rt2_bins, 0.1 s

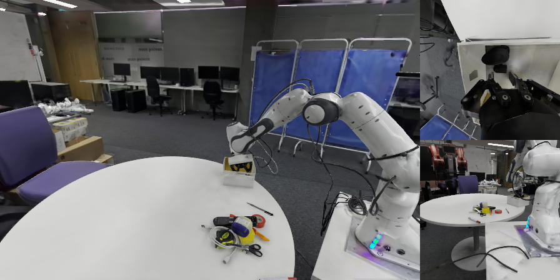R 644 -91 25, -23 -15 -96, 82 51 -27, 46. Camera 147 882 681, 58 -73 -37, -77 -63 4

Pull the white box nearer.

0 131 130 135 138 120 127 121
